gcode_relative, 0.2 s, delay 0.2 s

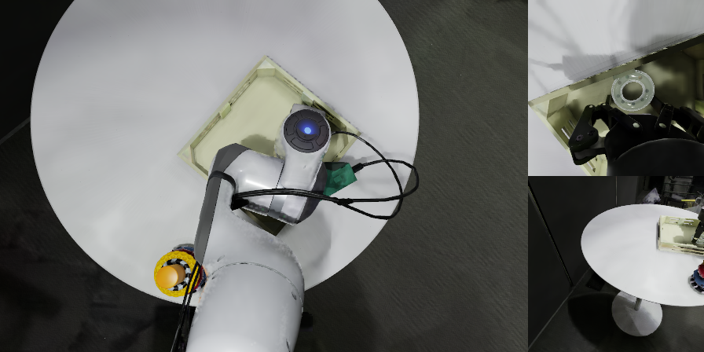R 631 -134 7, -2 0 -100, -51 86 1, 88. Camera 496 -78 963, 12 0 -99, 4 -100 0

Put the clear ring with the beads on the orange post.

G91 G1 X0.0 Y0.0 Z0.0 A0.0 B0.0 C0.0 S87.7
